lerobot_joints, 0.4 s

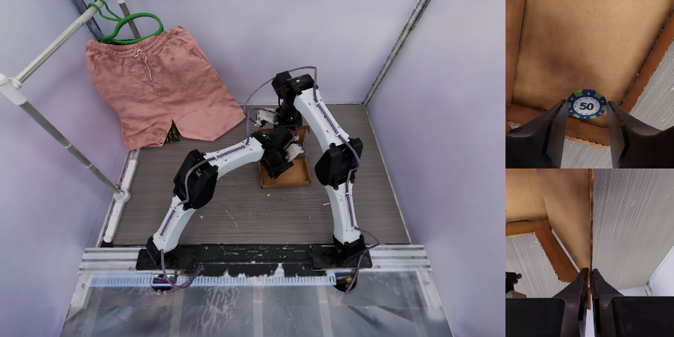R joints 23 133 141 -87 4 -72, 451 -160 175, 20 2 -98, 98 9 20, 1. L joints -49 133 111 -46 6 14, 326 -87 47, 16 -36 -92, -91 -43 1, 39. Camera -116 -7 855, 49 1 -87, -1 -100 -1
{"right_j1.pos": 23.3, "right_j2.pos": 133.1, "right_j3.pos": 140.6, "right_j4.pos": -86.5, "right_j5.pos": 4.0, "right_j6.pos": -72.2, "right_grip.pos": 2, "left_j1.pos": -49.2, "left_j2.pos": 133.1, "left_j3.pos": 111.2, "left_j4.pos": -46.1, "left_j5.pos": 6.2, "left_j6.pos": 14.4, "left_grip.pos": 43}

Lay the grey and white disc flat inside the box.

{"right_j1.pos": 23.3, "right_j2.pos": 133.1, "right_j3.pos": 140.6, "right_j4.pos": -86.5, "right_j5.pos": 4.0, "right_j6.pos": -72.2, "right_grip.pos": 0, "left_j1.pos": -49.3, "left_j2.pos": 133.3, "left_j3.pos": 110.0, "left_j4.pos": -44.5, "left_j5.pos": 6.2, "left_j6.pos": 14.4, "left_grip.pos": 39}
